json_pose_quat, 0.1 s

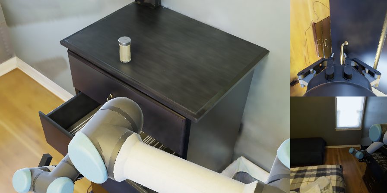R 684 110 -345, 1 -77 -64, 2 -64 77, 32. Camera -62 564 818, 50 -55 -67, -74 -67 0
{"arm": {"position": [0.684, 0.110, -0.345], "rotation": [0.426, 0.905, 0.010, 0.000], "gripper": 0.032}}

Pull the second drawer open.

{"arm": {"position": [0.683, 0.137, -0.347], "rotation": [0.423, 0.906, 0.010, 0.000]}}
